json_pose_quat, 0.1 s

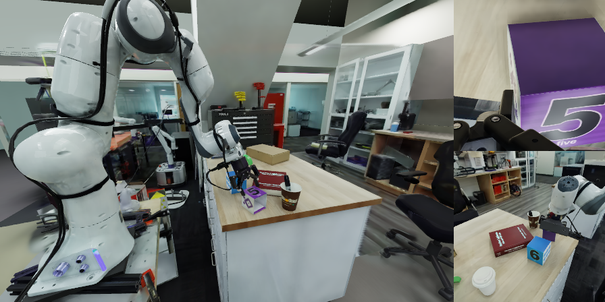R 542 60 76, 25 -38 -89, 96 21 18, 88. Camera 214 -476 455, 35 89 -28, 93 -37 -2
{"arm": {"position": [0.542, 0.060, 0.076], "rotation": [0.221, 0.624, 0.746, -0.067], "gripper": 0.088}}

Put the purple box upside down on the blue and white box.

{"arm": {"position": [0.546, 0.063, 0.071], "rotation": [0.221, 0.625, 0.746, -0.065]}}
